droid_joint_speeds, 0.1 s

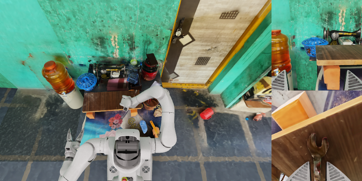R joints 58 -5 -132 -112 -1 -40 56, 517 -20 154, 46 -17 -87, 35 94 1, 28. L joints 139 31 -18 -106 -44 -53 -9, 203 467 197, 98 3 -21, 3 -100 0, 108. Camera -163 -19 1507, 51 -3 -86, -1 -100 3

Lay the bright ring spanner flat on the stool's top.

[0.37, -0.33, 0.20, -0.31, 0.15, 0.18, 0.16, 0.75, 0.00, 0.00, 0.00, 0.00, 0.00, 0.00, 0.00, 0.08]
